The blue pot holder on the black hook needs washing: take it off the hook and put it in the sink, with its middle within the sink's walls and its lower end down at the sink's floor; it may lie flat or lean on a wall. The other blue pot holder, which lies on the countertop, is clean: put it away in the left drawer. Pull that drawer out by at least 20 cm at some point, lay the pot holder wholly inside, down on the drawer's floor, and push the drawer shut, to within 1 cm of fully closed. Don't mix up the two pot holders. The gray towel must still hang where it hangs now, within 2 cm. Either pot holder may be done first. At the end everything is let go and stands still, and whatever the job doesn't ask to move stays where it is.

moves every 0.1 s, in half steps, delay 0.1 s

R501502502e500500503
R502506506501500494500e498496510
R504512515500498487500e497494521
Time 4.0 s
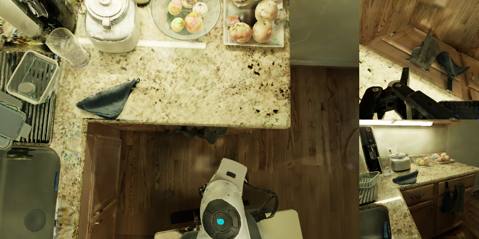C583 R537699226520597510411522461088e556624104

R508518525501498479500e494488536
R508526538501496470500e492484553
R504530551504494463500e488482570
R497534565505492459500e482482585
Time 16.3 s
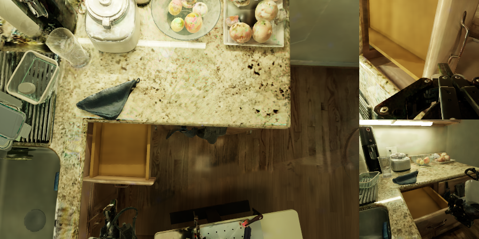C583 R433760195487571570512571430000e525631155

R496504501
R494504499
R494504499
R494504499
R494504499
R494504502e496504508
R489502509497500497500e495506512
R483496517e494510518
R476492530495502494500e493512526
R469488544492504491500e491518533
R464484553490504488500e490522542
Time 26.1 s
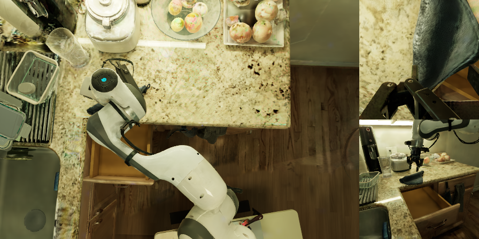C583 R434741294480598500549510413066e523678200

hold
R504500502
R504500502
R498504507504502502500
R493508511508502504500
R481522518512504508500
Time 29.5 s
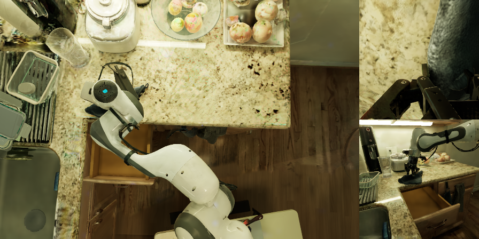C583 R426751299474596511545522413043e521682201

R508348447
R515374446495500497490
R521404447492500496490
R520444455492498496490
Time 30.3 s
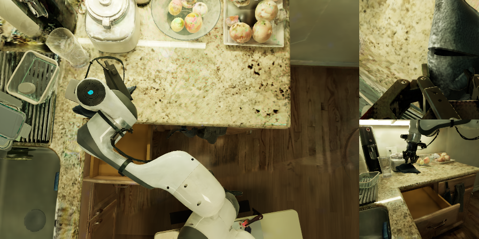C583 R425731295475596513545524414043e523673198

R511480470492500499490
R511480473494498499490
R510490474
R505502478
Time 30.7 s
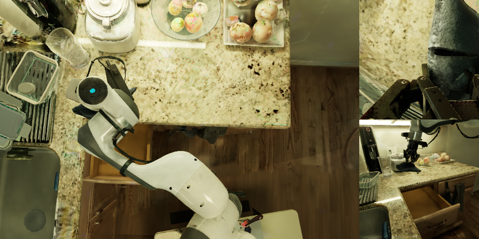C583 R426728294474596511544522413043e524670198

R502510483
R498512491
R496508498
R497502505
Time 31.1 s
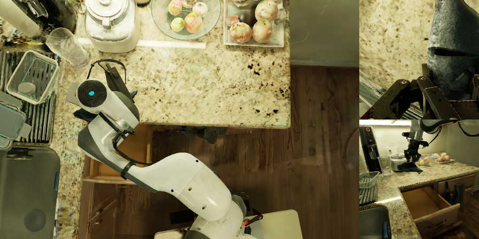C583 R427729290476597509546520413043e526668197

R496498508
R496498508
R495498509
R494498508
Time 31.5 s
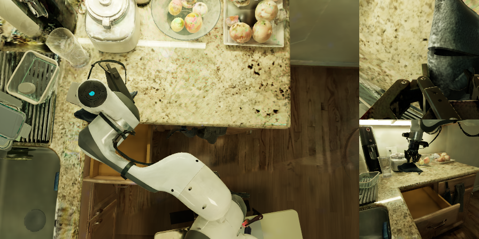C583 R427729290476597509546520413043e526668197

R494498508
R494498508
R495498507
R494500505
R494502502
R494502502
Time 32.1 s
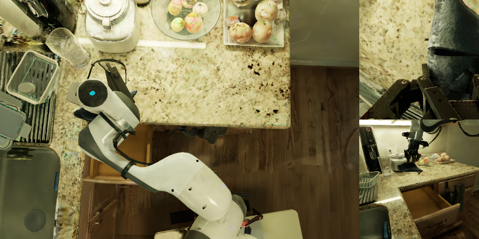C583 R427728291475596510545521413043e526668197

R496504501
R497504503
R497504503
R498504504
R500502503
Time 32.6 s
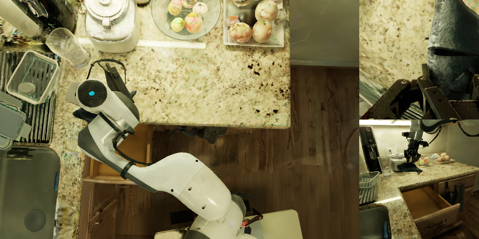C583 R426729291475596510545521413043e526668197

hold
hold
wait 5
R503500485500496497490
R503500469500494497490
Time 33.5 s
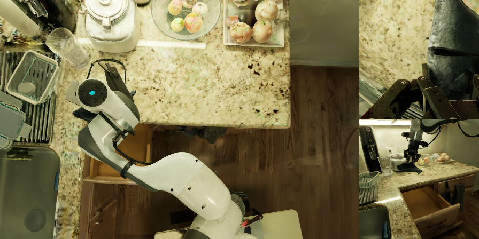C583 R426729291475596510545521413042e526668197

R504500439502486496490
R508498413503482495490
R517494395504478492490
R527494385505476491490
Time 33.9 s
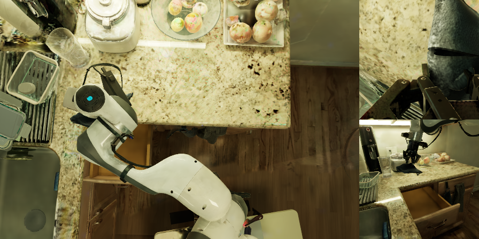C583 R423729286473596509551522416042e528666197

R534494381507476489490
R539498377507476489490
R541502404505484491490
R541506404504484489490
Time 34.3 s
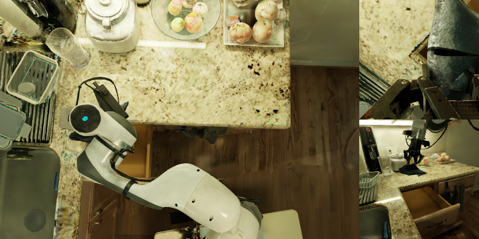C583 R423727270474596507562522424042e535655193

R538506399505482491490
R534504387505478491490
R534502402504484492490
R535506401504484492490
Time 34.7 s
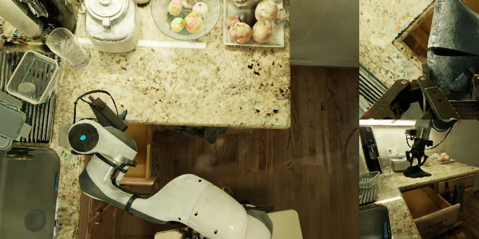C583 R423728258476597507569522431042e539649189

R535512398504482492490
R535516401504482492490
R535542417504486492490
R535568435505490493490
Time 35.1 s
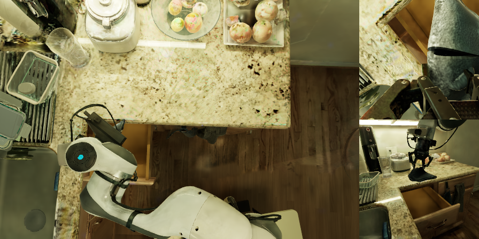C583 R424729247477597506576521438042e541645185

R533574452503492495490
R532586473503496495490
R531592493505498496490
R524600501505500496490
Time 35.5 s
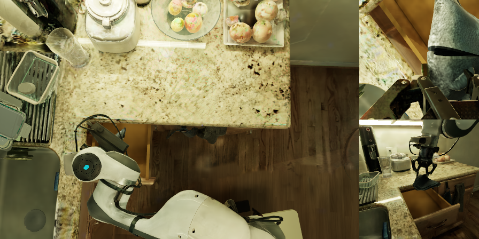C583 R426738242478597505578520441042e542644185

R514578499
R509580498
R506582501
R504594505
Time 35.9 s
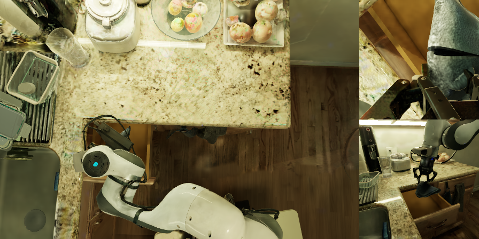C583 R428750244479598505579520442042e541647188

R504574502
R503578503
R501580507
R500590513
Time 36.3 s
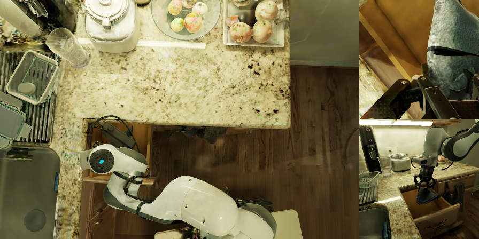C583 R428762245479598505579520442042e539652192

R498572510
R495576507
R495580507
R497578505
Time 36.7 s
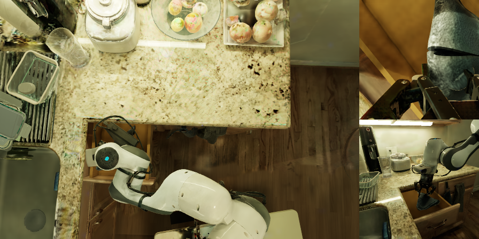C583 R429774246480598505579520442042e537658195

R496586501
R494592499
R494578499
R494572499
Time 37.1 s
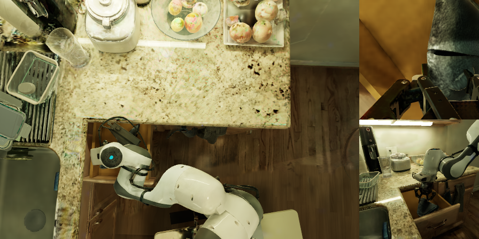C583 R429786247480598505579519442042e534665198

R496566501
R496552501
R496542501
R496526501
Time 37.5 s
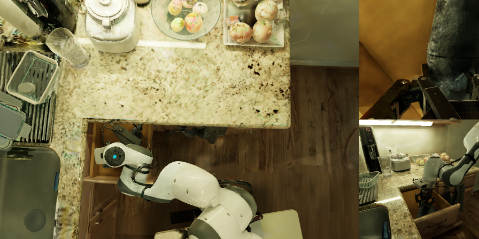C583 R429797247480598505579519442042e531671201

R496514501
R497504500503504500522
R499500498503504500522
R500500497503504500522
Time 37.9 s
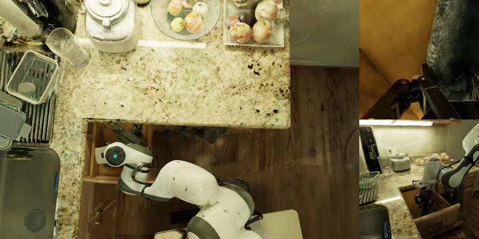C583 R428798247480598505579520442045e531673201

R500500497503502500515
R504490492501502502506
R507478486
R510446474
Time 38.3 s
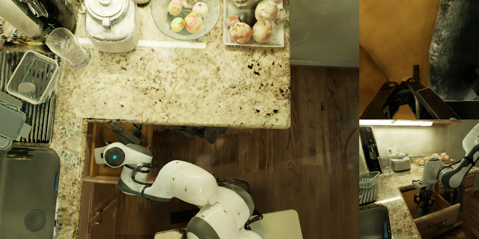C583 R427798248479598506578521441063e531672201

R517416460
R525384448
R535368442
R546366436498500494500
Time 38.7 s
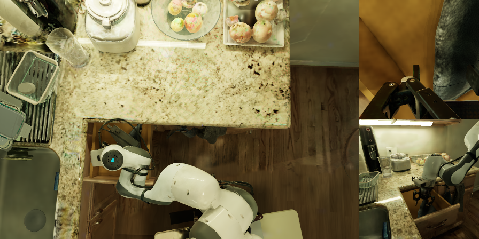C583 R425788245476597507578524442063e533667199

R555372434497502490500
R554400440497500490500
R552426447497500490500
R547460456497500490500
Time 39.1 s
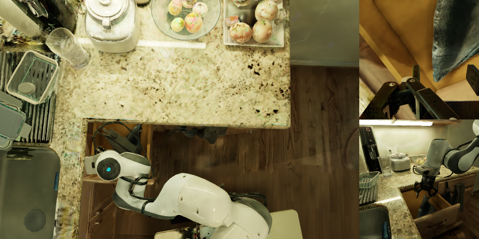C583 R426771240475596509577525442063e538655194

R542482466494500489500
R536492471494500492500
R529494476494500492500
R528494477495500494500
